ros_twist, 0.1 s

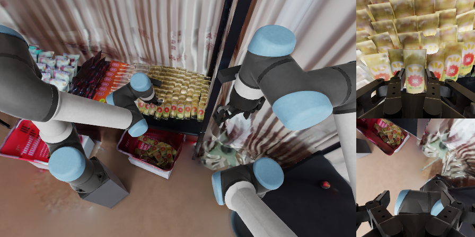R 108 -204 876, -3 -1 -100, 37 -93 0, 85. L 393 110 529, 29 -6 -95, -26 -96 -2, 32. Camera -193 -31 1397, 50 0 -87, 4 -100 2

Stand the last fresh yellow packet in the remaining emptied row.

right_twist: {linear: {x: 0.000, y: 0.000, z: 0.000}, angular: {x: 0.00, y: 0.00, z: 0.00}}
right_gripper: {position: 0.085}
left_twist: {linear: {x: -0.003, y: 0.002, z: 0.003}, angular: {x: 0.00, y: 0.00, z: 0.00}}
left_gripper: {position: 0.032}
